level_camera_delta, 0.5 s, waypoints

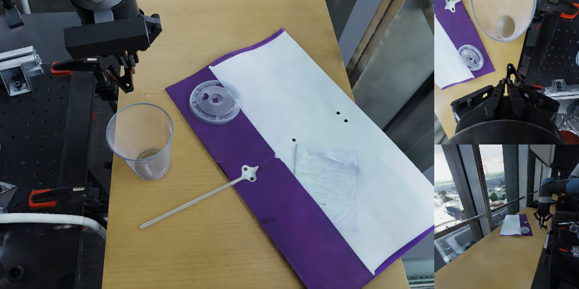R -137 432 382, -1 98 17, -98 2 -21, 5. Camera 555, 1 89 46, 100 -2 0

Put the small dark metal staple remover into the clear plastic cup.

R513426456497574483495
